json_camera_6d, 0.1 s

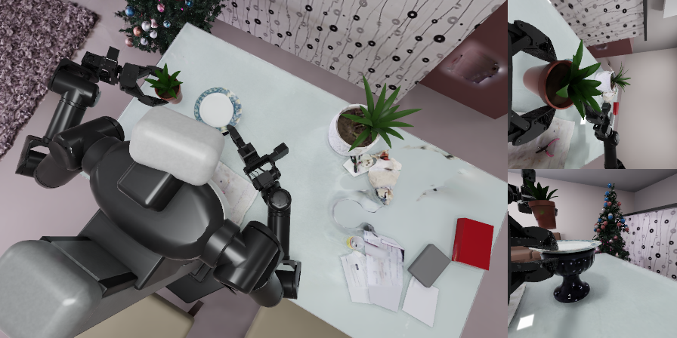R -91 -153 1116, -52 -74 42, 15 41 90, 14. L -290 -270 1035, 90 23 36, -16 96 -23, 78. Camera 1199, 0 -22 -97
{"right": {"position": [-0.091, -0.153, 1.116], "rotation": [0.841, -0.532, 0.100, 0.149, 0.405, 0.902], "gripper": 0.014}, "left": {"position": [-0.290, -0.270, 1.035], "rotation": [0.404, -0.150, -0.903, -0.157, 0.961, -0.229], "gripper": 0.078}}

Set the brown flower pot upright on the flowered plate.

{"right": {"position": [-0.092, -0.152, 1.119], "rotation": [0.841, -0.531, 0.105, 0.150, 0.416, 0.897], "gripper": 0.030}, "left": {"position": [-0.290, -0.270, 1.035], "rotation": [0.403, -0.148, -0.903, -0.159, 0.961, -0.229], "gripper": 0.037}}
